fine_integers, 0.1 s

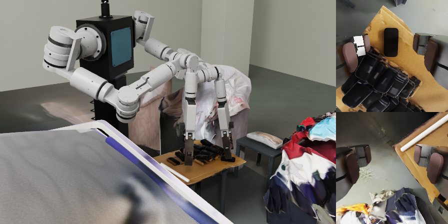R 514 -223 160, -1 -7 -100, -34 94 -6, 101. L 653 105 62, 19 2 -98, 8 -100 -1, 102. Camera 951 -1673 940, -32 88 -34, 94 34 0
51400,-22276,16038,5449,-30673,1049,10100,65259,10546,6192,-31121,-1307,-2922,10200

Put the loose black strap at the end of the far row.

51399,-22255,16051,5456,-30665,1077,10094,65422,10802,4948,-31113,-1324,-2920,6200
